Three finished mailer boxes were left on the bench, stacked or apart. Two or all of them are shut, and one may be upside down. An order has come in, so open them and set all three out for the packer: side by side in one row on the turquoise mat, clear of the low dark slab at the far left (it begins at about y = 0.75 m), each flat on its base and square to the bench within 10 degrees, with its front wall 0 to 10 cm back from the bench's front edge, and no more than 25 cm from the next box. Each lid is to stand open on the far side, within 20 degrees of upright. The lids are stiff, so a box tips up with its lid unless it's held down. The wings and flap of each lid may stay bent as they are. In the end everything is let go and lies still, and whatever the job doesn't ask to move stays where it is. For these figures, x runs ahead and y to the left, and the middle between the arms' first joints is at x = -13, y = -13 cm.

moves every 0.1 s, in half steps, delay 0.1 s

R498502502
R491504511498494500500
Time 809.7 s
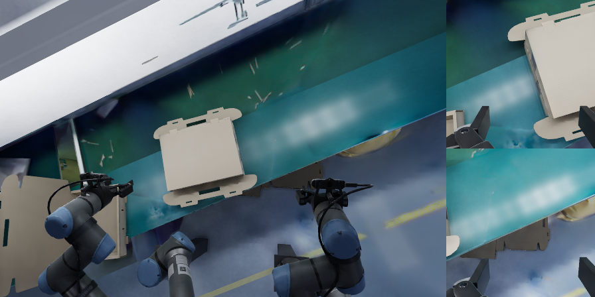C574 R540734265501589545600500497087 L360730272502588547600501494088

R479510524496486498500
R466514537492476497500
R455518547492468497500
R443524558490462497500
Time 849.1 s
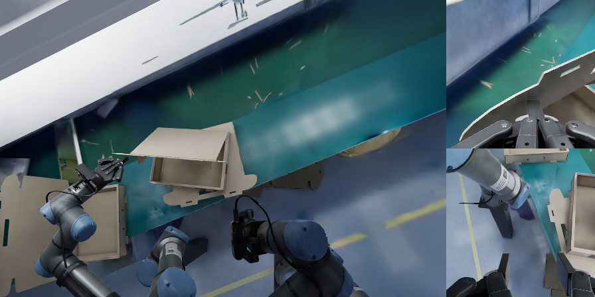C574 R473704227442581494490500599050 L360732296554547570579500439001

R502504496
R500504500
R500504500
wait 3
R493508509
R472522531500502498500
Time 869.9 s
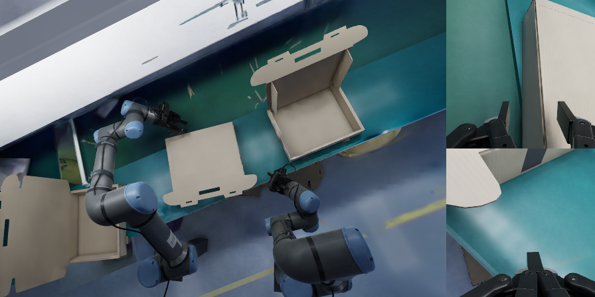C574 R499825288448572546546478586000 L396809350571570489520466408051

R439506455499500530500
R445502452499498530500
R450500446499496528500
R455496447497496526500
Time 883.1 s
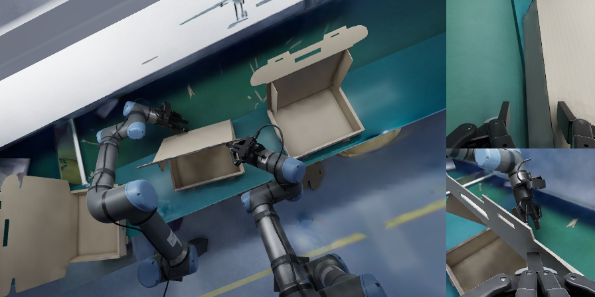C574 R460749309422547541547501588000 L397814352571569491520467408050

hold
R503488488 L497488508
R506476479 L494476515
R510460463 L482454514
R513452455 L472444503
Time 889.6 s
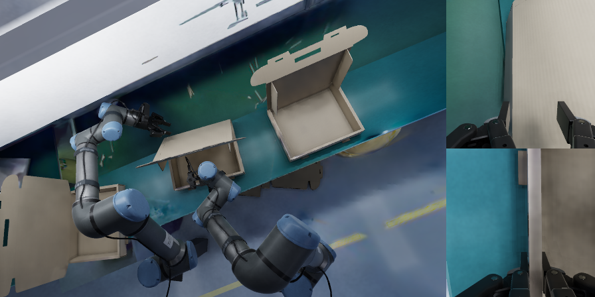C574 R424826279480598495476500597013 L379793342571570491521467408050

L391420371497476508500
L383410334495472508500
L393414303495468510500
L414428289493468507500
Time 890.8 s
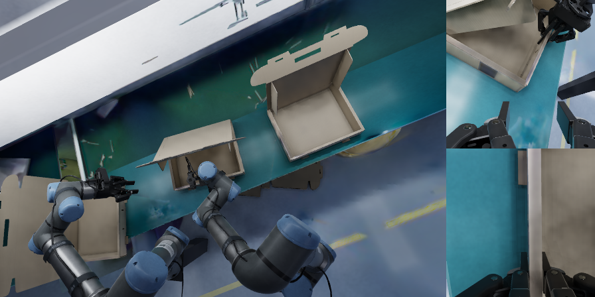C574 R424826279480598495476500597013 L352770269563577512559464428050

hold
hold
L515502508504498500500
L551502528517496508500
L603500547533494514500
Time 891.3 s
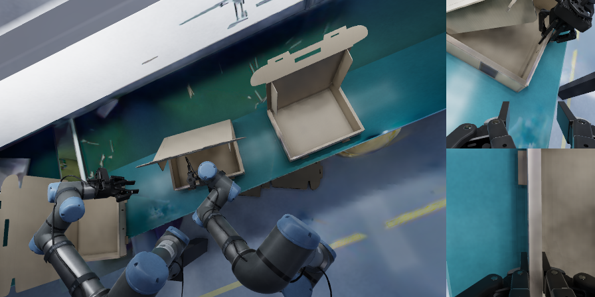C574 R424826279480598495476500597013 L354771270562577514559465427050

L643494556546494517500
L660488548551498512500
L648484530550500505500
L605486513534502502500
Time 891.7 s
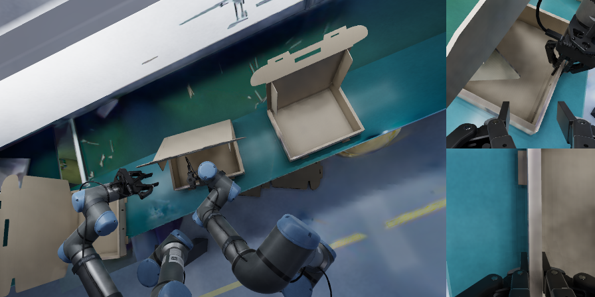C574 R424826279480598495476500597013 L382769279555574539563494423050

L550492501516502500500
L512496499
hold
hold
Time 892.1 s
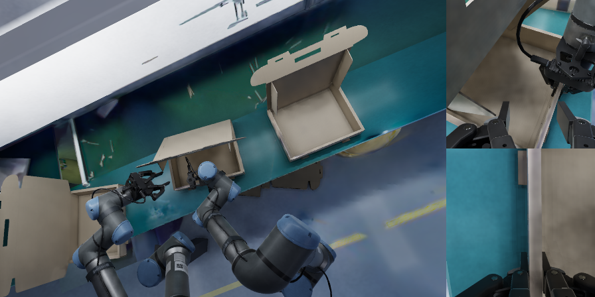C574 R424826279480598495476500597013 L388768279555571544562500422050

hold
L495488511
L482462540
L465430583
L450406625
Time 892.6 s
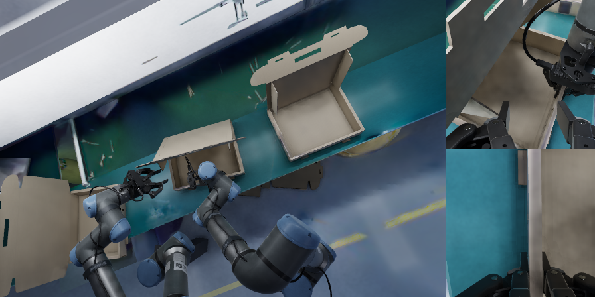C574 R424826279480598495476500597013 L386764283555571544562500422050

L447398657
L450402680
L462418687
L473440676
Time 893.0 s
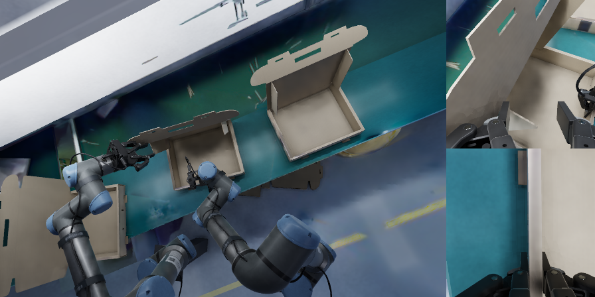C574 R424826279480598495476500597013 L377747311555571544562500422050

L484462643
L494480594
L499494544
L501500512
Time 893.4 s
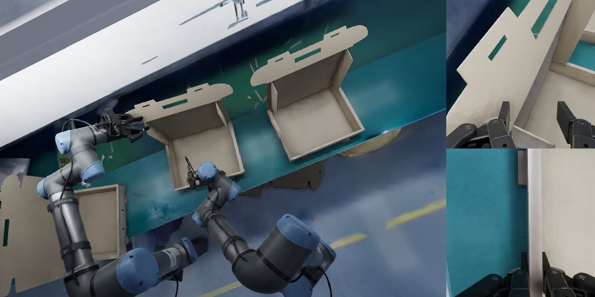C574 R424826279480598495476500597013 L374739335555571544562500422050

hold
hold
hold
R500482500506500501490 L498478480
R500464502514500504490 L496454459
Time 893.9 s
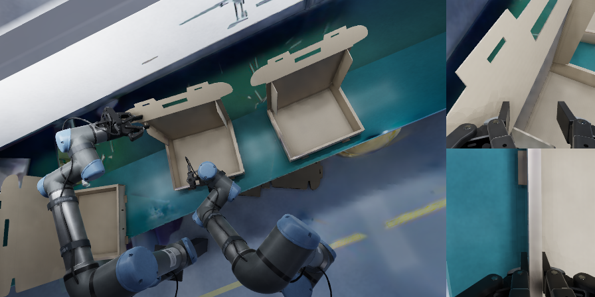C574 R424825279480598495476500597013 L374739335556571544562499422050

R500448502512500503490 L496432443
R498448502506500503490 L496430443
R498466500 L498454464
R498484502 L498480484
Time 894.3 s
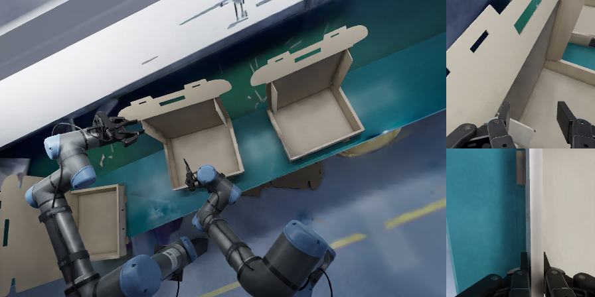C574 R424818279479598500476494597013 L374729327555571544562499422050

hold
hold
L485514494498496502500
L438552479491484507500
L371606448480470514500
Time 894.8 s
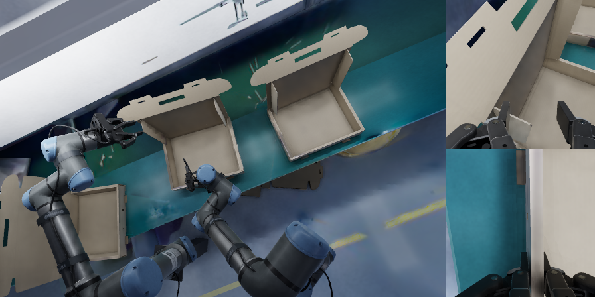C574 R424817279479598500476494597013 L372729325554572544564499423050

L313658407470454521500
L282694362461444524500
L354634396472460515500
L358642366468456515500
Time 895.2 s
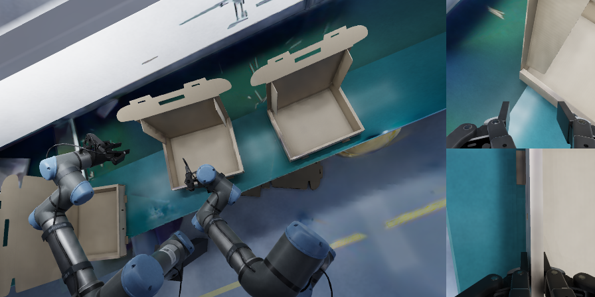C574 R424817279478598500476494597013 L336761305530586540585495447050

L354660323462448516500
L373644339466454514500
L400632326466454514500
L421634306462452514500
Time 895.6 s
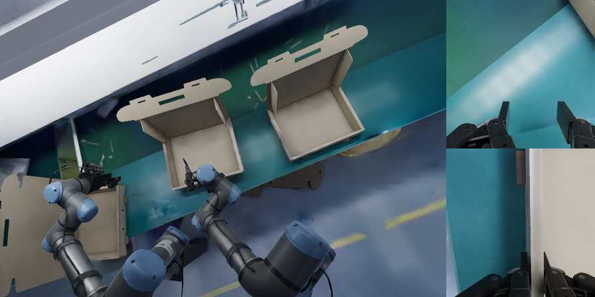C574 R424817280478598500476494597013 L317782281515594530595494469050

L433620324467456510500
L461596341471462507500
L480586347473462507500
L485600319467456506500
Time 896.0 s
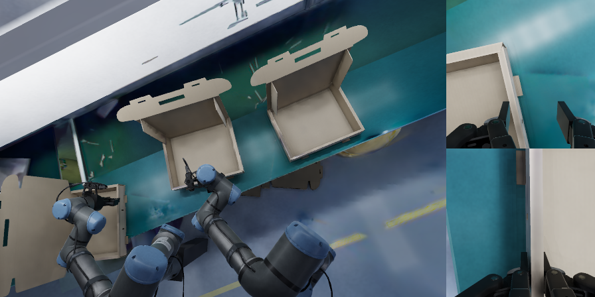C574 R424817280478598500476494597013 L307803251504599512600497496050

L498560387477474504500
L501526452490488501500
L501506488
hold
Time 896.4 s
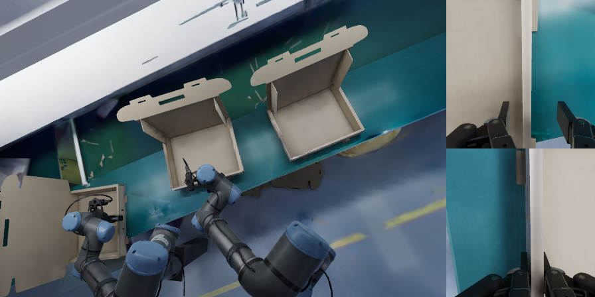C574 R424817280478598500476494597013 L306813232500600500599500512050

hold
hold
R521510488500496500490
R566534463502484500490
R612556436502474500490
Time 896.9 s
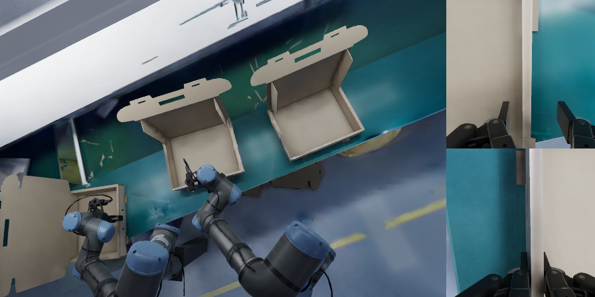C574 R426818278478598500474494596013 L306813232500600500599500513050

R605550437502476500490
R558526464500488500490
R515506490
hold
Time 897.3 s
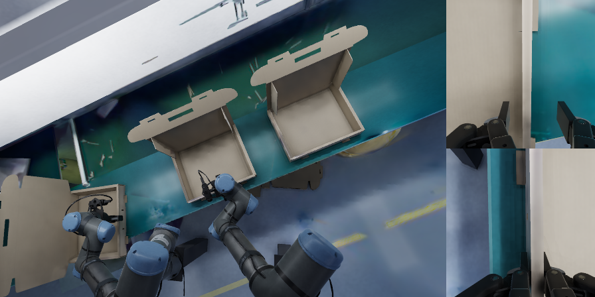C574 R440825270478598498463493593013 L306813232500600500599500513050

hold
hold
R502498500500500500532
R502498500500500500532
R500498500500500500532
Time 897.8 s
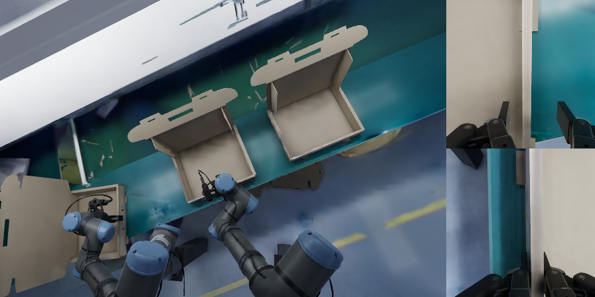C574 R441825270478598498463493593018 L306813232500600500599500513050

R500498498500500500520
R500486500500500500507
R500474500
R500444500
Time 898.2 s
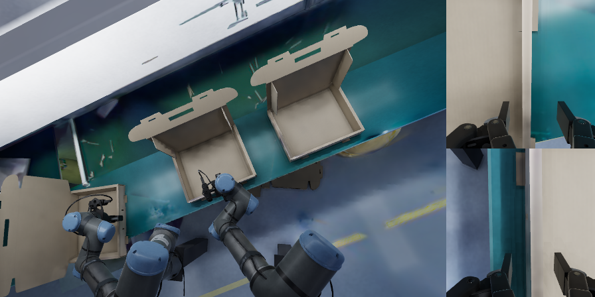C574 R441824270478598498463493593045 L306813232500600500599500513050

R500422500
R500416500500500500505
R500428500500500500505
R500460500
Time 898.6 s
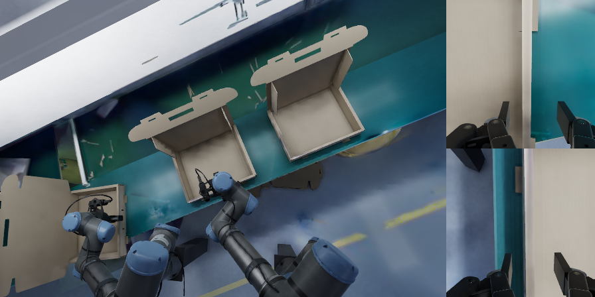C574 R441810270479598498463494593049 L306813232500600500599500513050

R498482500
hold
hold
L496516502
L490550501
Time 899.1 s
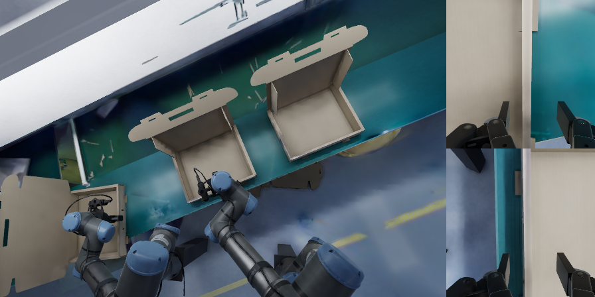C574 R441808270478598498463493593050 L306813232500600500599500513050

L488582501
L494578499
L498542500
L500512500
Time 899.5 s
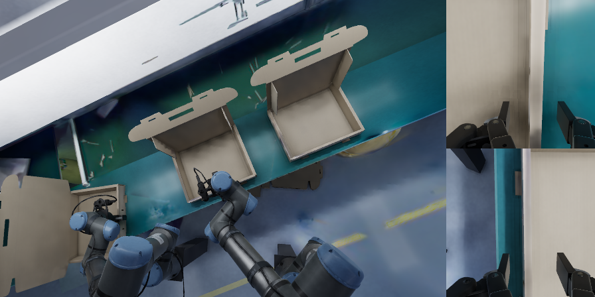C574 R441808270478598498463493593050 L305825232500600500599500513050

hold
hold
hold
L500500500500500500460
L500500500500500500460
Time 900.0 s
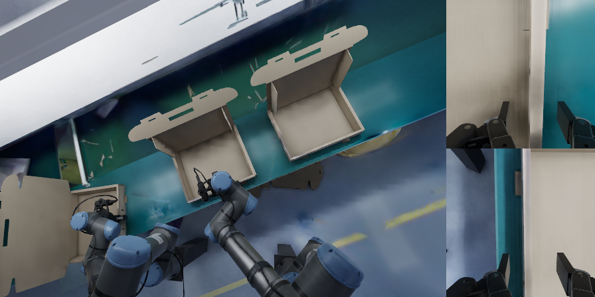C574 R440808270478598498463493593050 L305826232500600500599500513050

L500500500500500500460
L498500500500500500465
L498500500500500500480
L500500500500500500488
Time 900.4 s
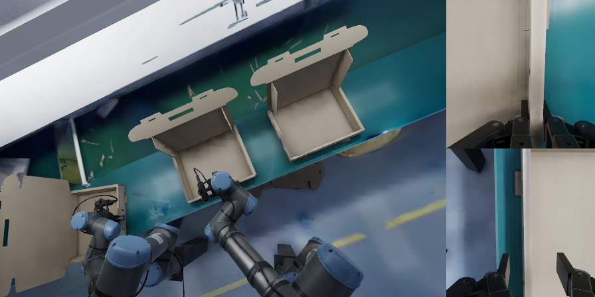C574 R440808270478598498463493593050 L305826232500600500599500513013

L500498500500500500488
L500498500500500500488
L498490500
L498480502
L498452502499500506490
L498430502499500510490
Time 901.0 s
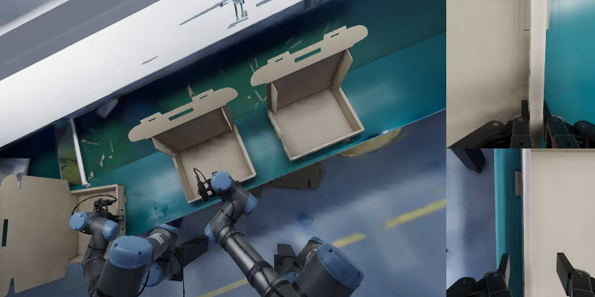C574 R440808270478598498463493593050 L305823232500600500599500513013

L498404500499500512490
L498394500499500510490
L498426500
L498468500
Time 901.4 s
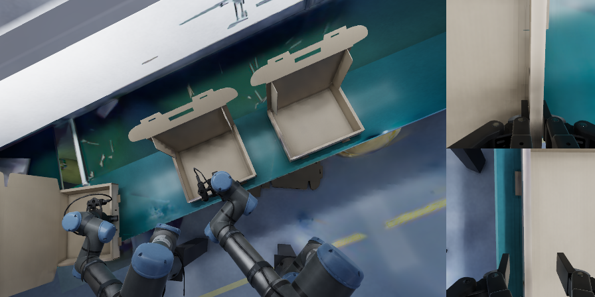C574 R440808270478598498463493593050 L304806232494600499599506513013

hold
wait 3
L502502496500506498490
L505506494500512498490
L507510491500520498490
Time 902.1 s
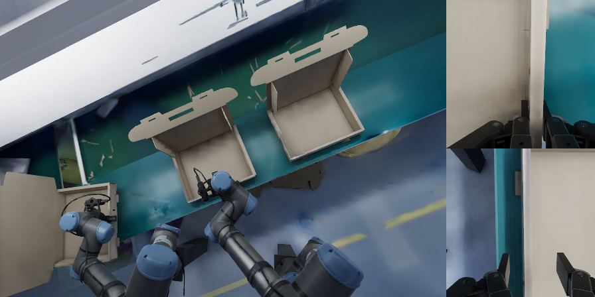C574 R440808270478598498463493593050 L305806231494600499599506511013

L507514489500526500490
L509516487500532500490
L512518485500538500490
L514518485500542498490
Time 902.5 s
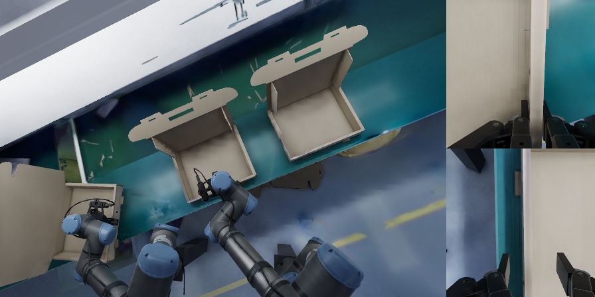C574 R440808270478598498463493593050 L306809229495600500600505494013

L514520483500546498490
L514524483500548498490
L516526482502550500490
L516526484502550500490
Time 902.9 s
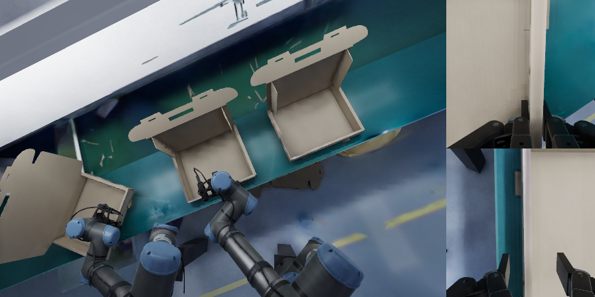C574 R440808270478598498463493593050 L309813226496600501594504466013

L518524484502552500490
L518524486502552500490
L518524486502552502490
L516524486502548502490
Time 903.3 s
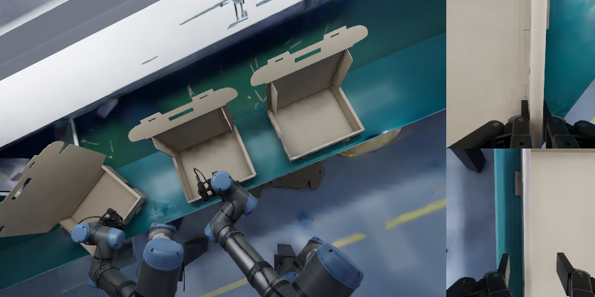C574 R440808270478598498463493593050 L312817223497600503578505438013

L515524488502546502490
L515522490502544502490
L515520492502542502490
L513518493502536502490
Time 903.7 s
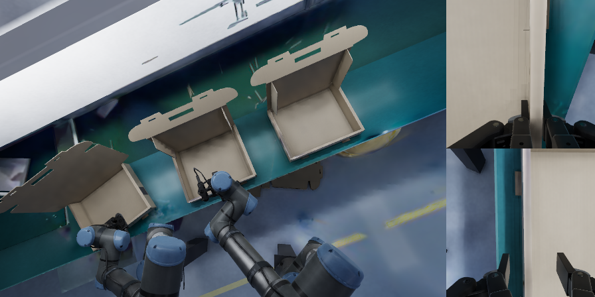C574 R440808270478598498463493593050 L315822221497600505557506418013

L511514493502530500490
L510512497502524502490
L506508497500520502490
L504506498500512502490
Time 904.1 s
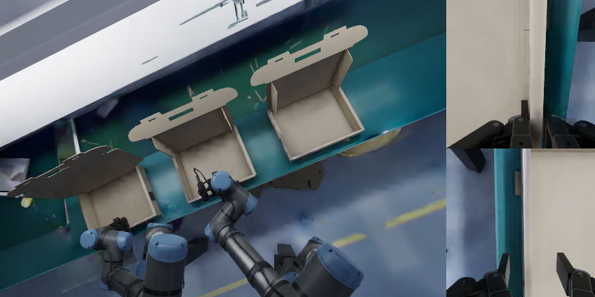C574 R440808270478598498463493593050 L317824219497600507541507409013

hold
hold
hold
hold
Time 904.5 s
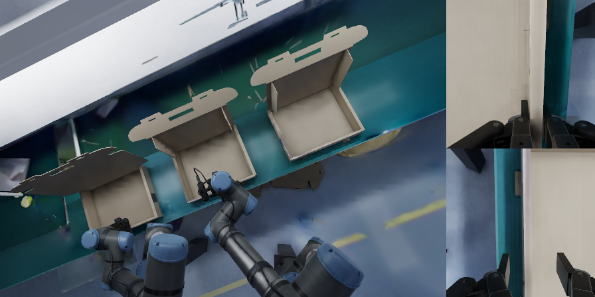C574 R440808270478598498463493593050 L317825219497600506537507407013

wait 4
L502500500500500500533
L502498500500500500533
L502498500500500498533
L500498500500500498523
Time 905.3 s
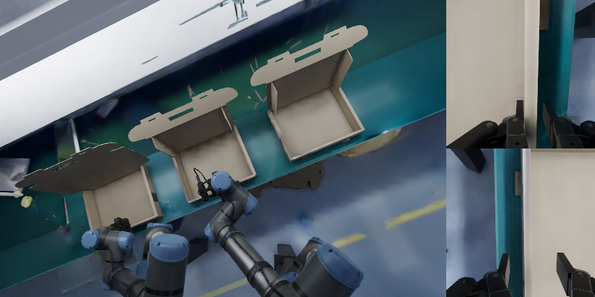C574 R440808270478598498463493593050 L317825219497600507537507407028

L498486502500500500512
L500474500
L500442500
L500422498
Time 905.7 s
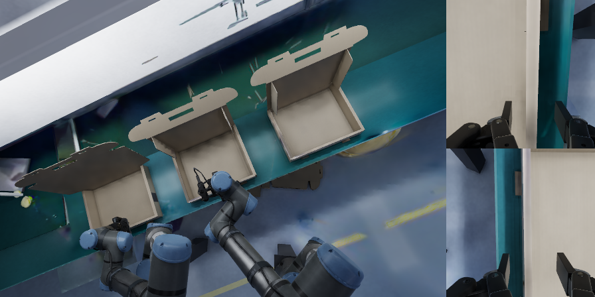C574 R440808270478598498463493593050 L317822220497600507537507407046

L498416500500500500505
L500430500500500500505
L500460500500500500505
L500482500
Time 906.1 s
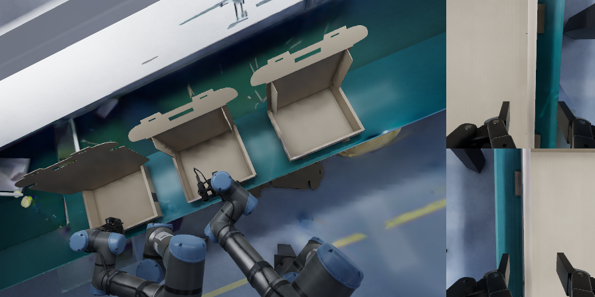C574 R440808270478598498463493593050 L317809219497600507537507407051

hold
hold
R505468490 L500468496
R508434481 L503434492
R506438485 L501440492
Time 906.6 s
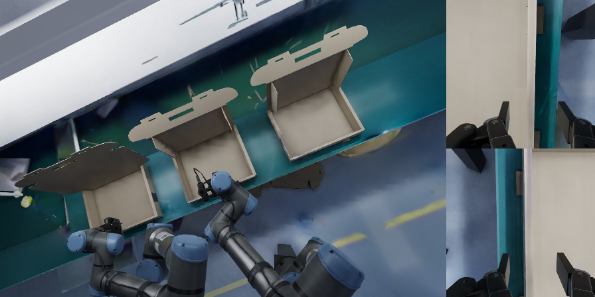C574 R441805269479598498463494593050 L317805219498600507537507407051

R501472494 L502474496
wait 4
R511498505
R523496509
R533496514
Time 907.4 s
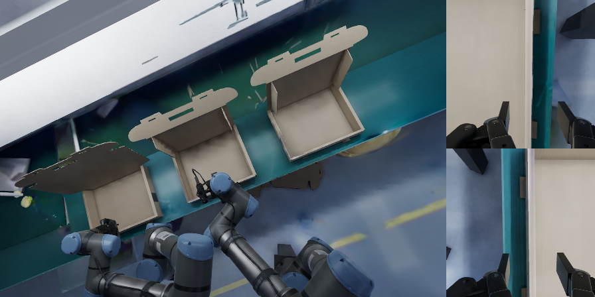C574 R443799268478598499463493593050 L318799218497600507537507407051

R533496512
R533498512
R521498506
R545476515
